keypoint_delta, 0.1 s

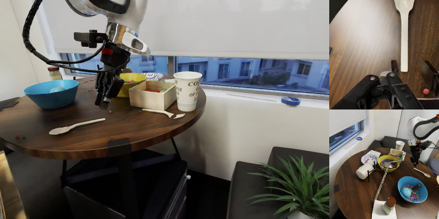R -187 193 465, -34 90 -27, -62 1 79, 35. Camera 246, -1 42 91, 100 2 0

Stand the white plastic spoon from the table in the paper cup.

R491521494500501497494499504
